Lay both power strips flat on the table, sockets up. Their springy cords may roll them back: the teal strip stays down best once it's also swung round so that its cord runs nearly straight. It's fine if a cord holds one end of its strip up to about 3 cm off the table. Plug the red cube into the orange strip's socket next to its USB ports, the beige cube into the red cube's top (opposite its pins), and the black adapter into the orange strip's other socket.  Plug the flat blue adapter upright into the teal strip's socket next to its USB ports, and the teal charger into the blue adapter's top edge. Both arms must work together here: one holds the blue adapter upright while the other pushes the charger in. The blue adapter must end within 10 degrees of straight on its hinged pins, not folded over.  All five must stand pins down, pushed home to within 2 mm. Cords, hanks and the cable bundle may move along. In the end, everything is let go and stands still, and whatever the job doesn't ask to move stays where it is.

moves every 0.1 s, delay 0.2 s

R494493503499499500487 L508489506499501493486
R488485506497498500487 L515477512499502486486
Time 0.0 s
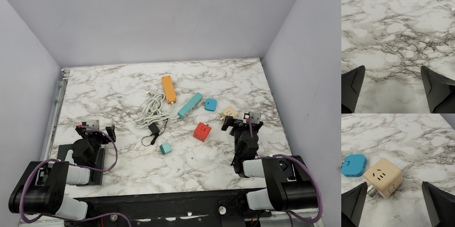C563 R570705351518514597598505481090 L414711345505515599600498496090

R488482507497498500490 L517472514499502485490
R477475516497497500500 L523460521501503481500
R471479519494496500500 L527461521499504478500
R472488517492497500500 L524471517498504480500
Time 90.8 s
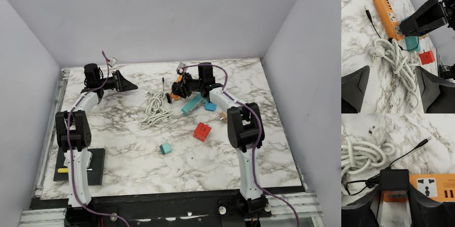C563 R497710393415539536541503591035 L452706394594509532525419447075

R496485513509499503490
R495487513509499503490
R496487512509499503490
R496487512509499503490
R496487512509499503490
R496487512509499503490
R496487512509499503490
R496487512509499503490
R496487512509499503490
R496487512509499503490
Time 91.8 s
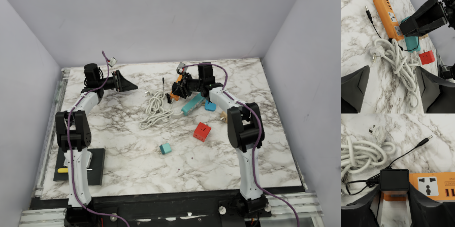C563 R497711393416540536541504591035 L452706394594509532525419447075

R496487511508499502490
R497488510508499502490
R498488509507500501490
R498488508506500501490
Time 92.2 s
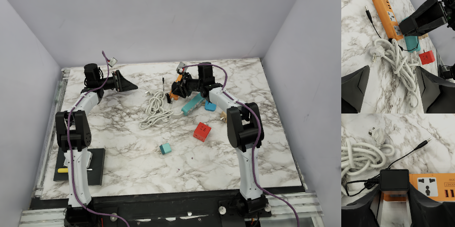C563 R496710394415538537541503591035 L452706394594509532525419447075

R499489506505500500490
R499489505504500500490
R500489505504500500490
R500489505503500500490
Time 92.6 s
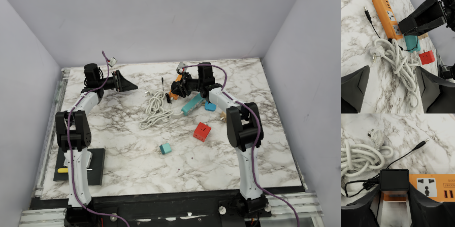C563 R496710395415537537540502591035 L452706394594509532525419447075

R499490505503500500490
R499490504503500500490
R499492502
R500495500
R500495500
R500495500
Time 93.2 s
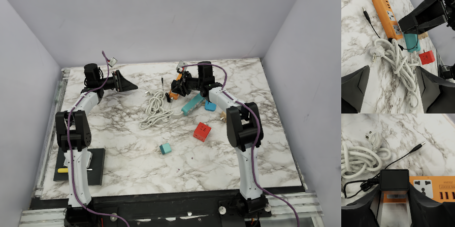C563 R496709396415536538541500591035 L452706394594509532525419447075

R500495499
R500495499
R500496499
R500496499
R500496499
R500496499
R500496499
R500496499
R500497499
R500496499
R500496499
R500496499
R498496501502500501490
R495496503503499501490
R494495503504499501490
R493494504505499501490
R494494504505499501490
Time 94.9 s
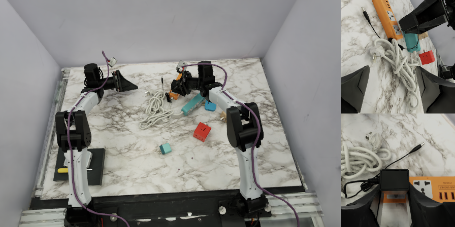C563 R496709396415536538541499591035 L452706394594509532525419447075

R495495504504499501490
R497496504504500501490
R498496504504500501490
R498496504503500501490
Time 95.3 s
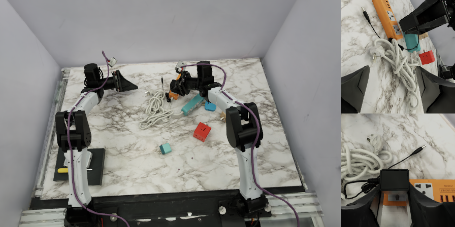C563 R495708396414535538540498592035 L452706394594509532525419447075

R498497503
R498499502
R498499502
hold
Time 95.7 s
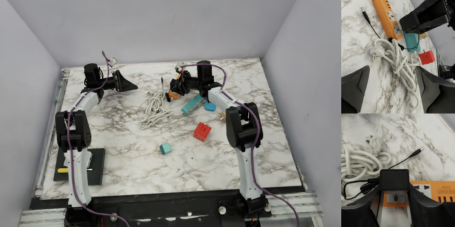C563 R494707397414534539540497592035 L452706394594509532525419447075

hold
hold
R500502500
R501502500
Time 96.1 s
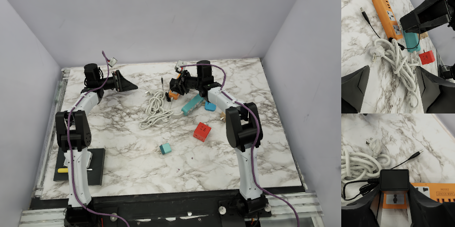C563 R494707397414533539540495592035 L452706394594509532525419447075

R500502500
R501502500
R501502500
R500502500
R500503500
R500504500
R500505500
R500507500
R500509500498500500490
R500510499
R500512499
R500514499497500499490
R500515499497500499490
R500517499496500499490
R500519498496500499490
R500521498496500499490
R500523498495500499490
R500524498495500499490
R500525497495500499490
R500524497495500499490
R500522498496500499490
R501521498496500499490
R500520498496500499490
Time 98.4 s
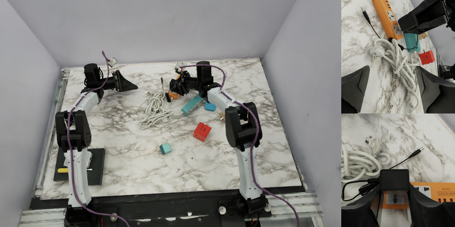C563 R494708397414533539540496592035 L452706394594509532525419447075

R500519498496500499490
R500519498496500499490
R500519498496500499490
R501517498496500499490
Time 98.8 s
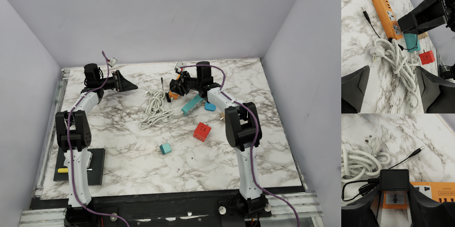C563 R494709397414534538540496592035 L452706394594509532525419447075

R500511498
R500503499
R500503498
R500503498
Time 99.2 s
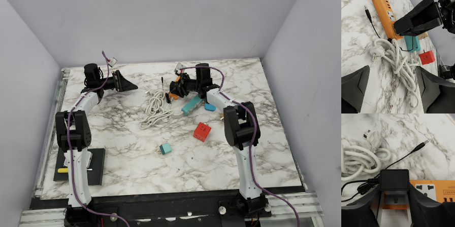C563 R494713397414535538540498592035 L452706394594509532525419447075

R501503498
R500502498
R501503498
R501502498
R500502499
R500502499
R500502499
R500502499
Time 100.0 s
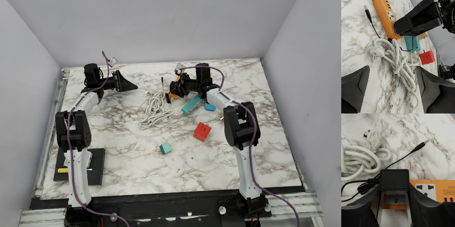C563 R494713397414535538540498592035 L452706394594509532525419447075

R500502499
R503510498497502499490
R506518498494505498490
R509531492489506496490
R511545487485506494490
R511546486485506494490
R514558480481506492490
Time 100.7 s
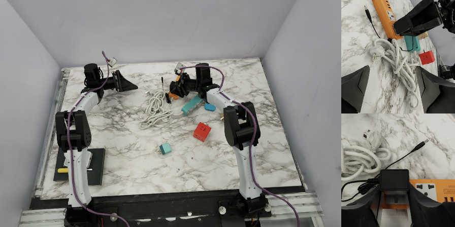C563 R494713397415536538540499591035 L452706394594509532525419447075

R516570474477506491490
R516570474477506491490
R516568475478506491490
R516567475478506491490
R516567474478506491490
R516567474478506491490
R516567474478506491490
R516567475478506491490
R516568474478506491490
R516567474478506491490
R516567475478506491490
R516567475478506491490
R516567474478506491490
R516567474478506491490
R500500500500500500490
hold
R501503499
R502505499
R502505499
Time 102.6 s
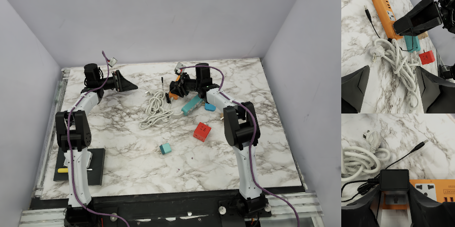C563 R494713397415536538541500591035 L452706394594509532525419447075

R504503499
R506501499
R508501499
R509500499
R510502499
R509504498
R508506497
R508508497
R507509497
R506510497
R506510497
R506510498
R506510498
R506510498
R506510498
R506510498
R506510497
R505510498
R505509498
R505509498
R504509498498502499490
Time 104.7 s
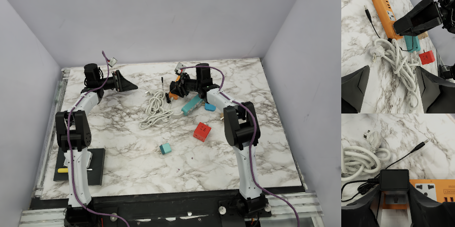C563 R494713397414535538540499592035 L452706394594509532525419447075

R504509498497502498490
R504509498497502498490
R504508498496502498490
R503508498496502498490
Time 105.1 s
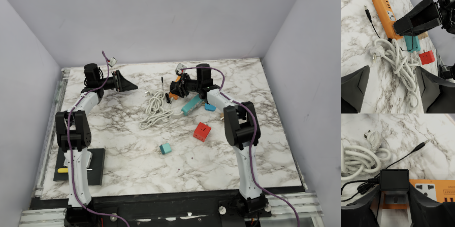C563 R494713397414534537539499592035 L452706394594509532525419447075

R503508498497502498490
R503507498497502498490
R503507498497502498490
R503507498497502498490
R503506498497502498490
R503507498497502498490
R503506498497502498490
R503506498497502498490
R503506498497502498490
R503506498497502498490
R503506498497502498490
R506514497494504497490
R508521495492506495490
R511535489487507493490
R514549483482507492490
R515553481481507491490
R518566475476508489490
R517566475476508489490
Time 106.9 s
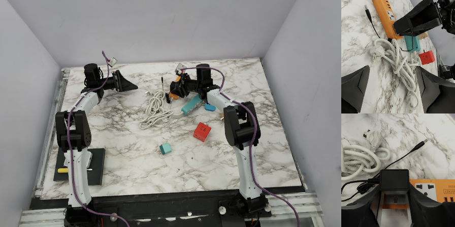C563 R494713397414534538540498592035 L452706394594509532525419447075

R517565475477508489490
R521578468472509488490
R518573469474507489490
R518572469474507489490
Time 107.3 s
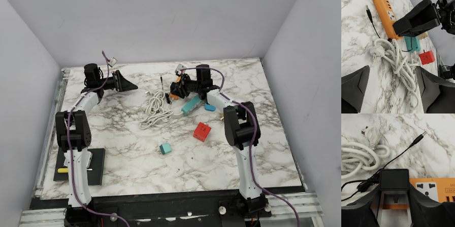C563 R495714397415536539541499591035 L452706394594509532525419447075

R518572469474507489490
R518572469474507489490
R518572470474507489490
R518572470474507489490
R518572470474507489490
R518572470474507489490
R518572469474507489490
R518572470474507489490
R518572469474507489490
R518572469474507489490
R518572470474507489490
R500500500500500500490
hold
R501502500
R501503499
R501502499499500500521
R501500499499500500521
R508491496499500500521
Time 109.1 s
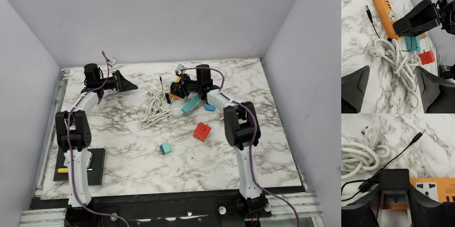C563 R495714397415536539541499591035 L452706394594509532525419447075

R510481489
R515472485
R519462484
R519453486
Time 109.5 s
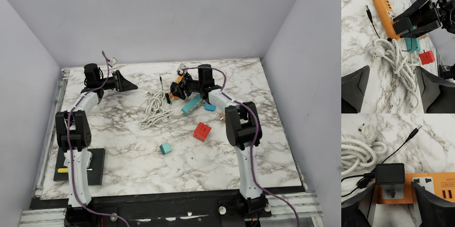C563 R498714396416538540543500590055 L452706394594509532525419447075

R517445488504498502500
R507434490510493499531
R495427499516491500531
R489429505519491502522
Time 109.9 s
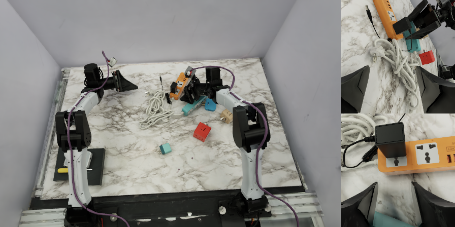C563 R508717389420548536547511588059 L452706394594509532525419447075

R487425506522489500500
R486427511523490501500
R486428513522490502500
R484430517522492504500
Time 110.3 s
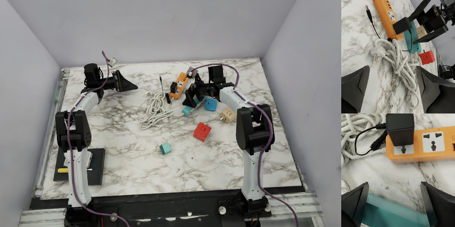C563 R512714385422553532544512589086 L452706394594509532525419447075

R483432520523493506500
R482434521523494507500
R482434521523494507500
R484432512523490501500
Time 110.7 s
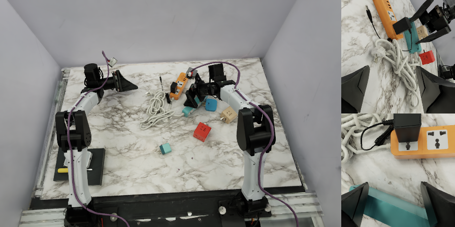C563 R512713383422556529541510590086 L452706394594509532525419447075

R488437500522485495500
R493454487518482489500
R500477476511482484500
R505496471507483480500
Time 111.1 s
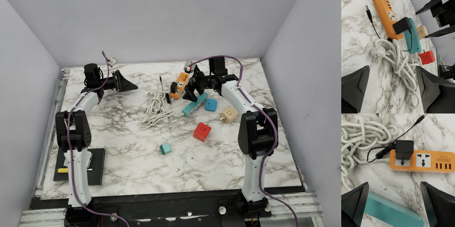C563 R509697385421552532534494594086 L452706394594509532525419447075

R508504471505483477500
R510503471506484477500
R510499473508484477500
R511498473508484477500
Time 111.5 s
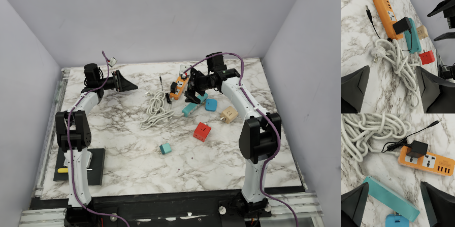C563 R510694377425563522515483597086 L452706394594509532525419447075

R511498474508484477500
R512501474508484476500
R512503475508484476500
R513505475508484476500
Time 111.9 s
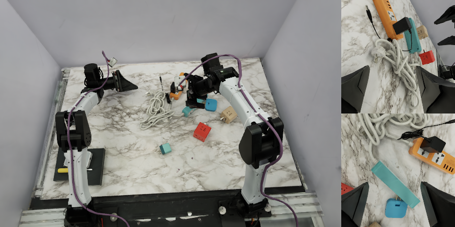C563 R512693368437576515494475597086 L452706394594509532525419447075

R514509474507485476500
R515514473505485476500
R516516474505486475500
R515516474505486475500
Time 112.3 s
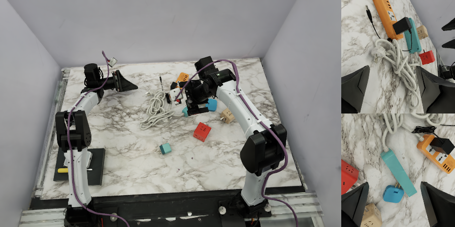C563 R514691360451586513472470591086 L452706394594509532525419447075

R515516474506486475500
R515515475506485475500
R516516477506486475500
R517517478506486475500
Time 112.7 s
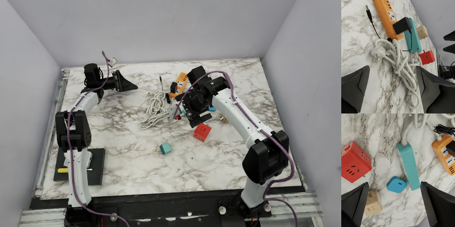C563 R517693351468594512452473583086 L452706394594509532525419447075

R517518478506486475500
R517519478507486475500
R515518479508486476500
R514519482508487477500
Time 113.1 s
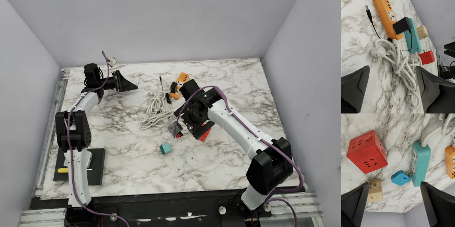C563 R520696342487598513434482573086 L452706394594509532525419447075

R512518487509489480500
R511517492508491483500
R510517496507493486500
R508515500507495489500
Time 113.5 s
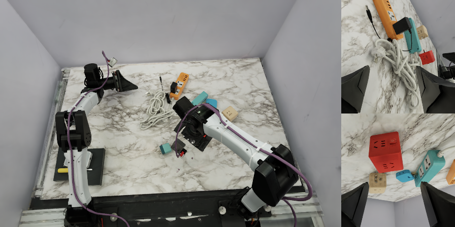C563 R523700333504598517421493561086 L452706394594509532525419447075

R507514501506497492500
R506514501505498493500
R505513500505498494500
R504514500504498493500
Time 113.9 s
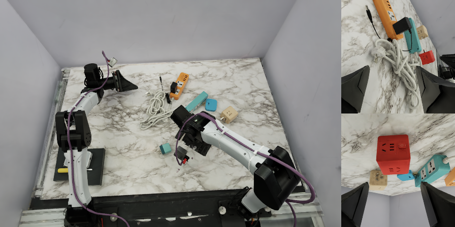C563 R525703331512597521417498555086 L452706394594509532525419447075

R505514499504498494500
R504512501503499495500
R505510501503500496500
R504508502503501497500
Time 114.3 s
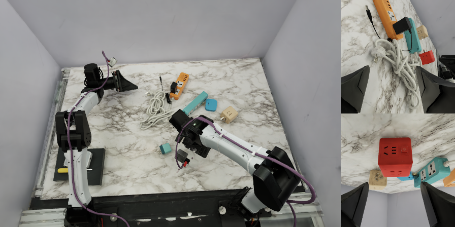C563 R525705331514596524415500553086 L452706394594509532525419447075

R504508502503501497500
R504508501502501497500
R505508501502501497500
R504507501501501497500
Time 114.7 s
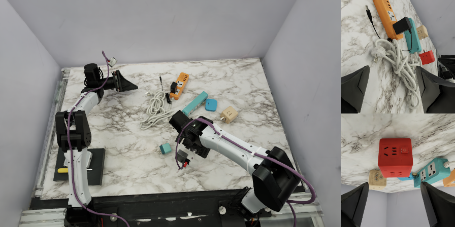C563 R525706331515596525415500552086 L452706394594509532525419447075

R502505501
R501503502
R501503500
R501504499
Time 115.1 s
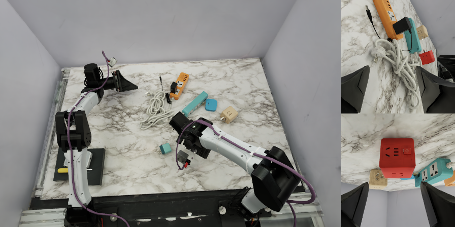C563 R526706331517595526415501552086 L452706394594509532525419447075

R501504499
R501503499
R501503499
hold
